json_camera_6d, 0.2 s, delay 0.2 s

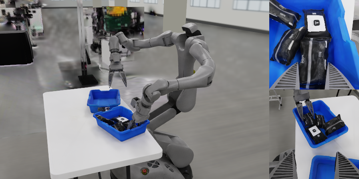R -117 -26 1827, 11 97 -24, -98 7 -18, 106. L -6 247 1611, -28 70 66, 80 -20 56, 72. Base. Camera 808, 0 -94 -34
{"right": {"position": [-0.117, -0.026, 1.827], "rotation": [0.156, -0.253, -0.955, -0.982, 0.067, -0.178], "gripper": 0.106}, "left": {"position": [-0.006, 0.247, 1.611], "rotation": [-0.526, -0.687, 0.501, 0.802, -0.203, 0.562], "gripper": 0.072}, "base": [0.000, 0.000, 0.000]}

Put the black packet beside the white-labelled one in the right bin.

{"right": {"position": [-0.117, -0.026, 1.827], "rotation": [0.161, -0.255, -0.954, -0.980, 0.072, -0.184], "gripper": 0.105}, "left": {"position": [-0.003, 0.215, 1.599], "rotation": [-0.522, -0.689, 0.503, 0.807, -0.206, 0.554], "gripper": 0.067}, "base": [0.000, 0.000, 0.000]}
